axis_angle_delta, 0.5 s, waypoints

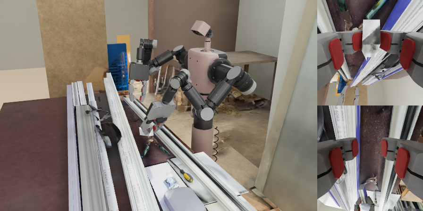R 427 -224 185, 16 22 -96, -99 2 -16, 56. L 471 192 130, 18 -51 -84, 98 19 9, 23. Camera 946 1678 866, -32 -88 -34, -94 34 0

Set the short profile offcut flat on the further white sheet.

right position: -0.7 -2.7 -0.3; rotation: -1.00 -0.07 0.00 2.7; gripper: 5.6
left position: 0.1 13.9 -1.6; rotation: -0.69 -0.12 0.72 17.0; gripper: 2.2
